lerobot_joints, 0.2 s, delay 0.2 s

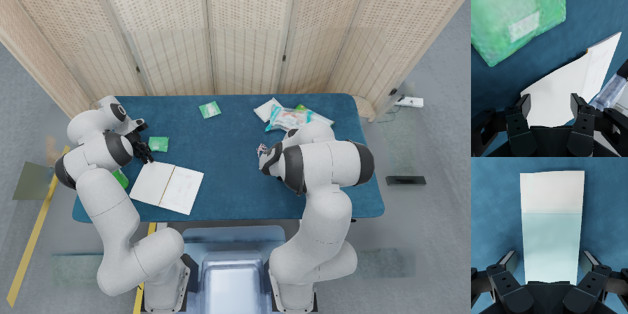R joints 7 20 -6 -146 7 166 65, 446 -252 8, 1 0 -100, -91 42 -1, 80. L joints 31 51 -11 -85 -5 89 4, 487 395 36, -57 -47 -67, -21 -71 68, 51. Camera -106 -22 1211, 46 0 -89, 0 -100 0
{"right_j1.pos": 7.1, "right_j2.pos": 20.0, "right_j3.pos": -5.8, "right_j4.pos": -146.4, "right_j5.pos": 7.1, "right_j6.pos": 166.4, "right_j7.pos": 64.6, "right_grip.pos": 94, "left_j1.pos": 31.1, "left_j2.pos": 50.7, "left_j3.pos": -10.9, "left_j4.pos": -85.1, "left_j5.pos": -5.4, "left_j6.pos": 89.3, "left_j7.pos": 4.0, "left_grip.pos": 61}

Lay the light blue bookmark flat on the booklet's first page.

{"right_j1.pos": 7.2, "right_j2.pos": 19.7, "right_j3.pos": -5.8, "right_j4.pos": -146.6, "right_j5.pos": 7.1, "right_j6.pos": 166.1, "right_j7.pos": 64.7, "right_grip.pos": 49, "left_j1.pos": 31.1, "left_j2.pos": 50.7, "left_j3.pos": -10.9, "left_j4.pos": -85.1, "left_j5.pos": -5.4, "left_j6.pos": 89.3, "left_j7.pos": 4.0, "left_grip.pos": 61}
